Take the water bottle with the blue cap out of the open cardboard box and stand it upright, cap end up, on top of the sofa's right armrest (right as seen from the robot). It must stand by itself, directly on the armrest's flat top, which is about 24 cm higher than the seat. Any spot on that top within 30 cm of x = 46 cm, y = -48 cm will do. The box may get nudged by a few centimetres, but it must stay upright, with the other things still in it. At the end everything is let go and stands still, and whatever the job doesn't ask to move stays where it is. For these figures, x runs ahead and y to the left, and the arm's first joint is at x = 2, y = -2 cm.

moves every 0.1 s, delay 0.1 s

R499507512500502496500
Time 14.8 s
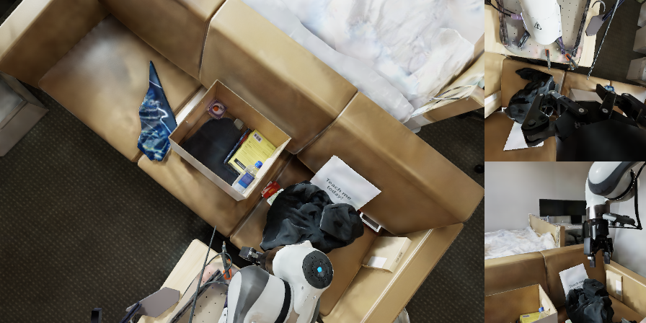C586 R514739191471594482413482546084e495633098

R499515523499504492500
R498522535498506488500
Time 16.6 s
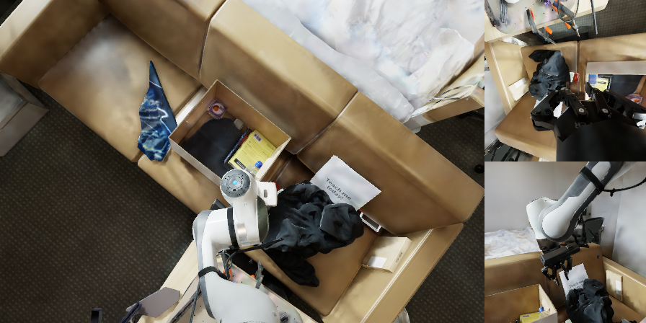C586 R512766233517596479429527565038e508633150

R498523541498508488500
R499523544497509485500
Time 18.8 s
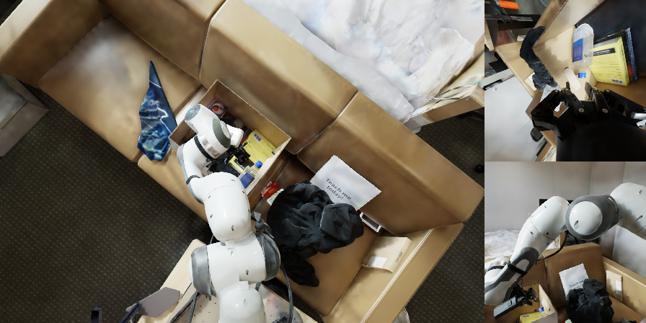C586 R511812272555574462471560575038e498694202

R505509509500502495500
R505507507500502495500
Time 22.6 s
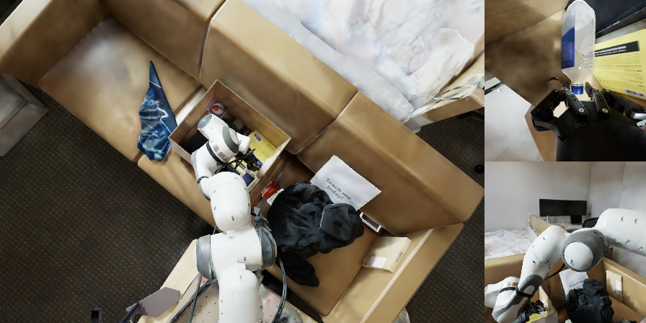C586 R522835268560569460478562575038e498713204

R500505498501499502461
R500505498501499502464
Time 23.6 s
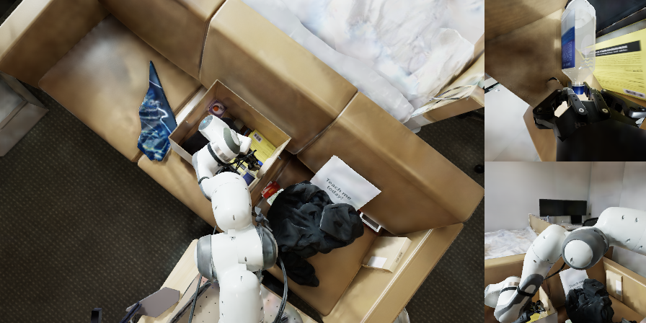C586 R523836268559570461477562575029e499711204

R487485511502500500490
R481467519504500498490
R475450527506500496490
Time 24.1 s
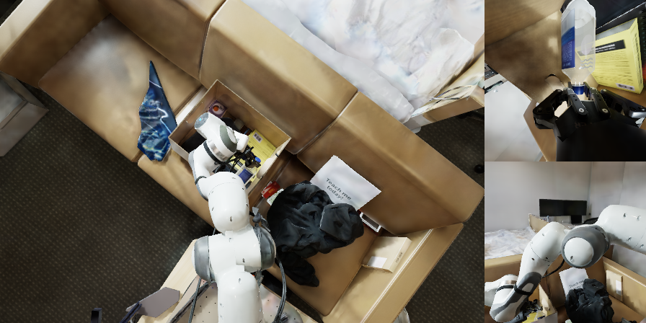C586 R517828275560572466477556579029e496707203

R496412508512501486490
R503409497512501484490
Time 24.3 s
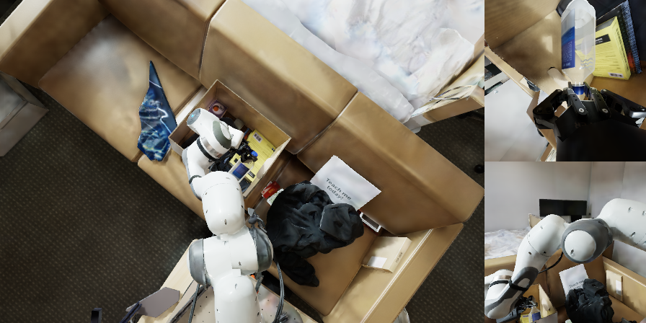C586 R516818279564572471480551584029e494700202

R505409486513501484490
R505410480514501483490
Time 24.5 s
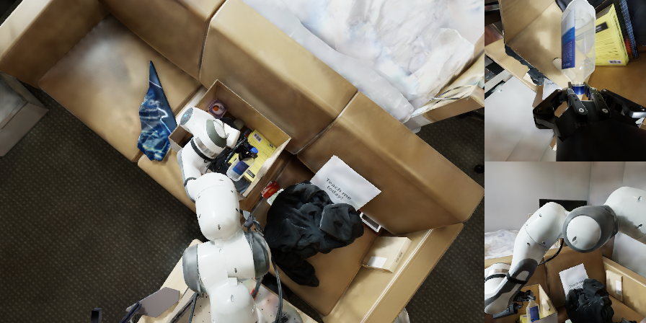C586 R516806280569568476484546587029e492691200

R504412473515501483490
R503414470516500484490
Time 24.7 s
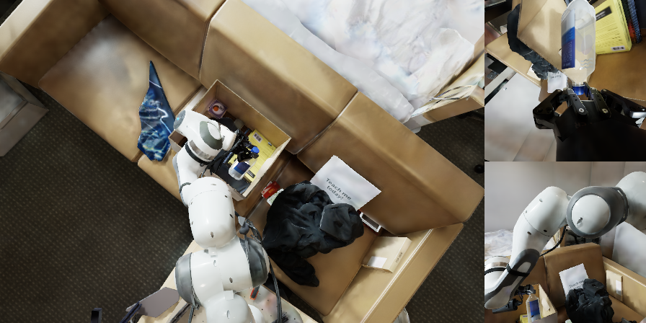C586 R517795278574564481489541591029e490681197

R502415467517500484490
R502416466517499484490
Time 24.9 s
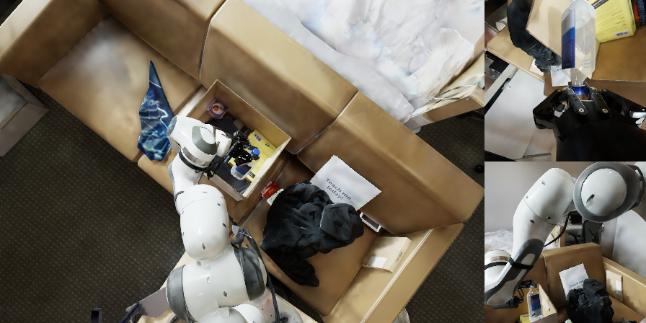C586 R517784275579559486492533594029e488672192

R502423468516499486490
R502429470514500487490
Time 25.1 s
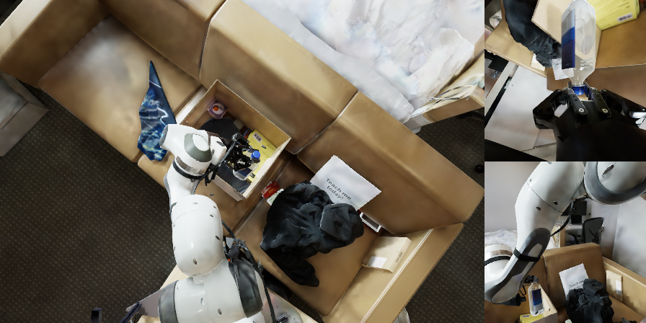C586 R517774272583555491493525596029e486664187

R502448477509500491490
R503464484505501493490
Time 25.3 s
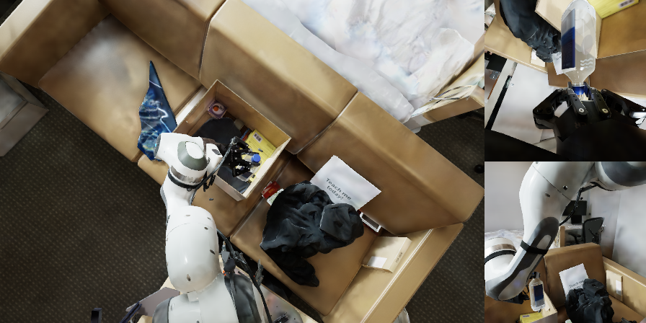C586 R517767268586551495494520598029e486658182

R503477490502501495490
R503483495501501496490
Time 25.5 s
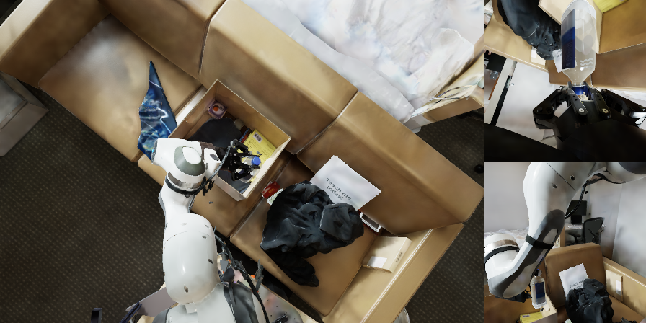C586 R517765267586551496494518598029e486656180

R502485498500501496490
R500485500500500497490
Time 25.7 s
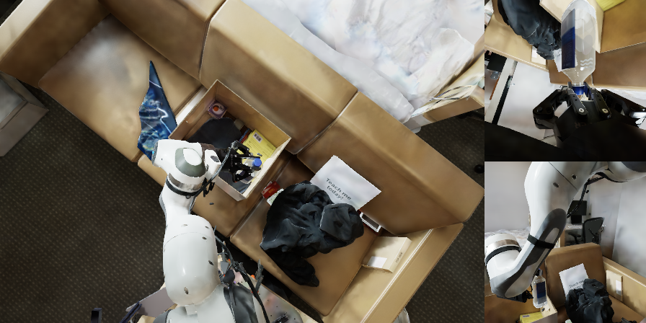C586 R518765266586550495495518598029e486655179

R499486500
R498489501
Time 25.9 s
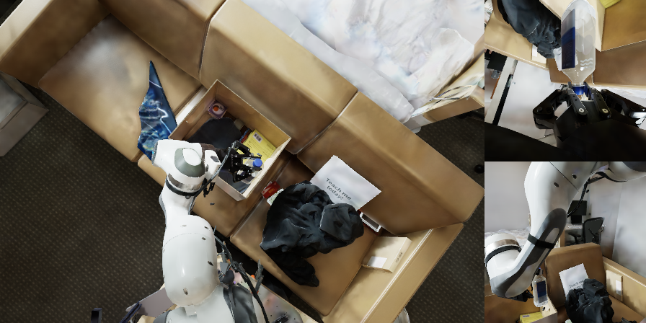C586 R518763266587549496495518598029e486655179

R499493500
R500497501
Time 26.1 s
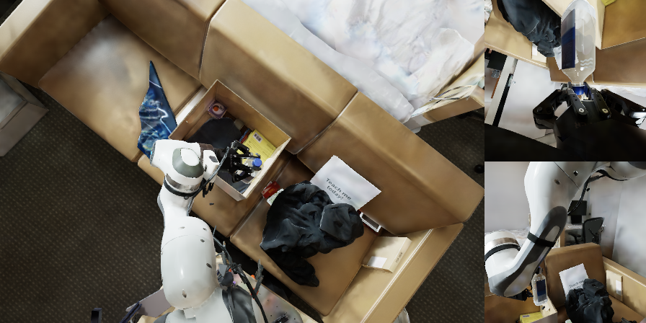C586 R517761266587548496495517598029e485655178

hold
R501502501
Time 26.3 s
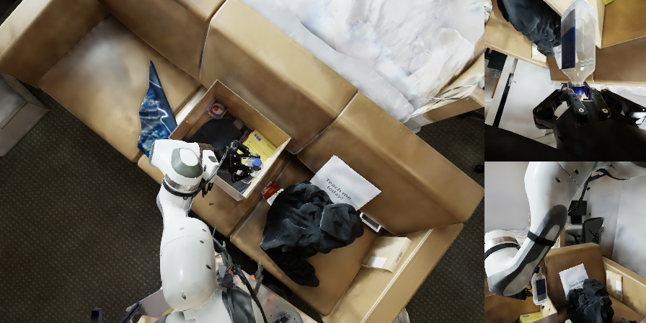C586 R517760266588548496495517598029e485654178

R501502500
R500502500
R500502500
R500502501
R500502501
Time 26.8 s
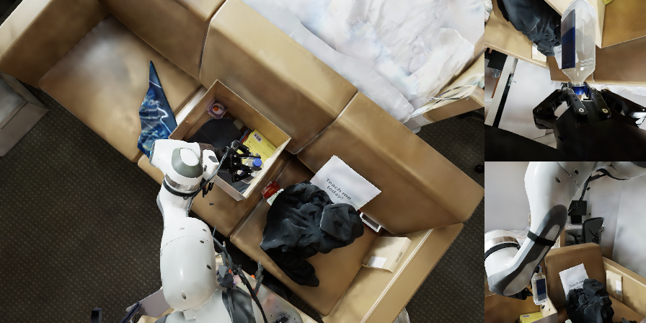C586 R517760266588548496495518598029e485654178

R500502501
R500502501
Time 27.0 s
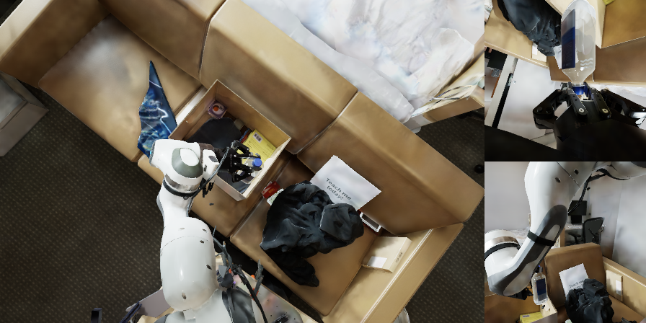C586 R517760266588548496495518598029e485654178

R500502501
R500502501
R500502501
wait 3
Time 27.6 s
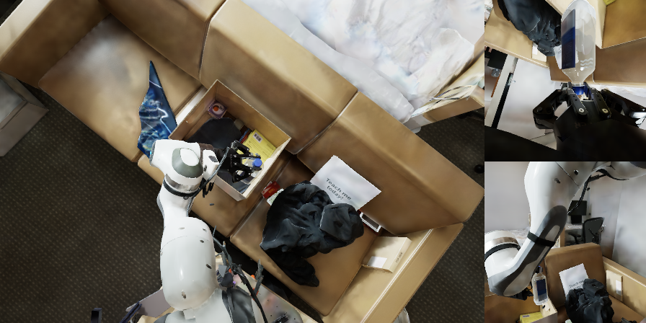C586 R517761266588548495495519598029e486655178

hold
R505500502501501500490e502501502
R520500502502503499490e508501504
R543501503503505498490e516501506
R570501502504508497490e527501509
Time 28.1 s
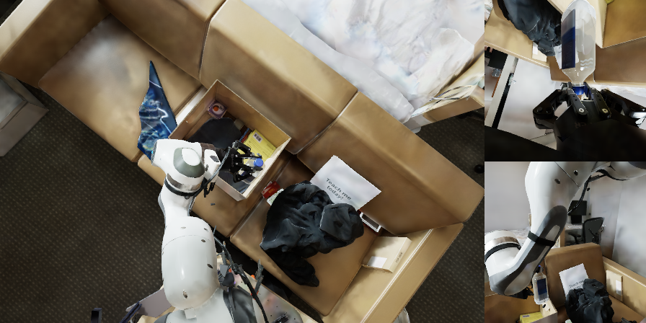C586 R521760266588547494497518598029e487655179

R596503497506511496490e538501511
R618505490507513495490e548501510
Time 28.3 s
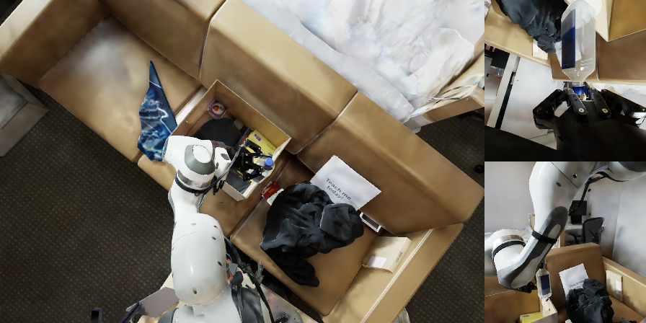C586 R534760266589545490502518598029e492655181

R634507478508514494490e557500508
R645509463508515494490e563500503
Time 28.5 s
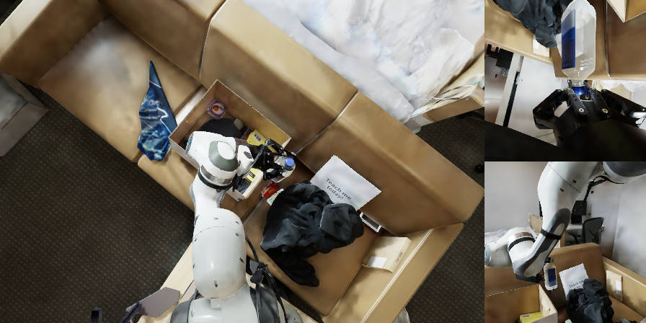C586 R555760264590541484510515598029e500655182

R600508469507511496490e546499500
R601509458507511496490e548498495
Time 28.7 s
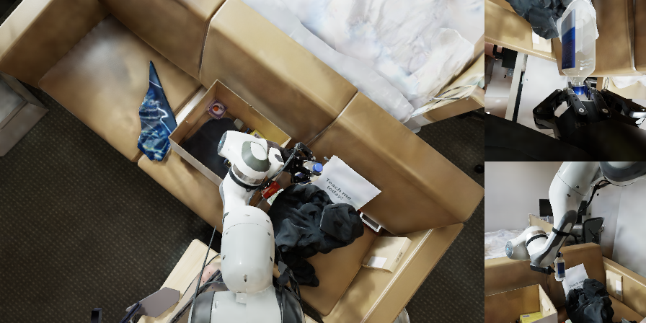C586 R578761258589539478519513597029e508656183

R606508445507512495490e552498490
R623509424507514494490e562498484
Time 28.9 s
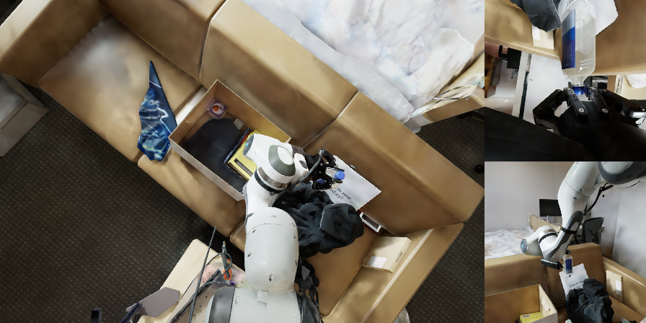C586 R593761252589536473525510596029e516656182

R593510438506511497490e549498485
R595512424506512497490e552498479
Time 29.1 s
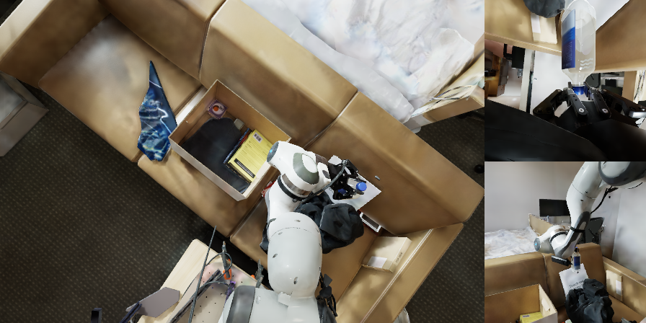C586 R614762239588534467533508594029e525656180

R592512412506512496490e552498474
R596514392506514496490e556498466
